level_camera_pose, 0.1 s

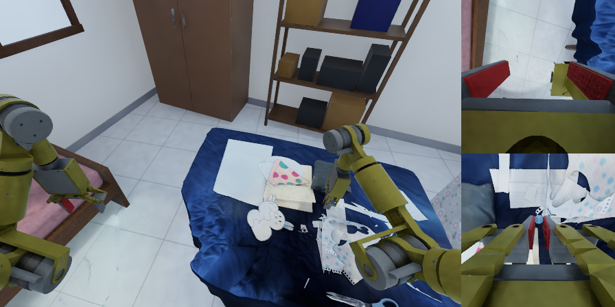R 370 743 470, 4 100 -1, -26 0 -97, 13. L -432 581 348, -2 100 -2, 100 2 1, 83. Base. Camera 831, 0 70 71, 100 1 0
R593686367504600499474500403013 L392645337498600498600502501083 B500500500

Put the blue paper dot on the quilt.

R592684366504600499474500403009
